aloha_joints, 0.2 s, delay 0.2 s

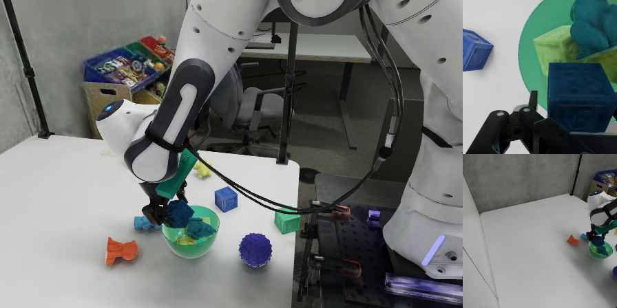R joints 10 47 -12 -104 -6 134 21, 567 -57 97, -26 -22 -94, 22 94 -28, 77. Camera 300 554 657, 17 -85 -50, -98 -19 0
[0.172, 0.814, -0.207, -1.810, -0.104, 2.338, 0.359, 0.87]

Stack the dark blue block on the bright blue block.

[0.172, 0.814, -0.206, -1.812, -0.104, 2.339, 0.358, 0.42]
